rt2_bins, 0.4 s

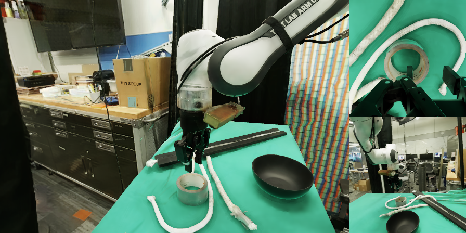R 608 207 129, 0 1 -100, 8 100 1, 43. Camera 377 611 423, 56 -77 -30, -82 -57 -4

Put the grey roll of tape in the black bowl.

0 139 136 126 128 128 128 119
